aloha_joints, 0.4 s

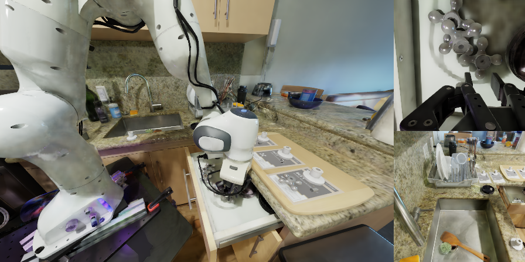R joints -21 26 -19 -138 29 162 55, 348 -341 91, 2 -2 -100, 85 -52 3, 30. Camera 41 -440 534, 66 60 -46, 66 -75 -2
[-0.363, 0.451, -0.330, -2.415, 0.508, 2.834, 0.952, 0.35]

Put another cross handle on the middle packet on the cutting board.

[-0.399, 0.497, -0.290, -2.394, 0.542, 2.863, 0.920, 0.35]
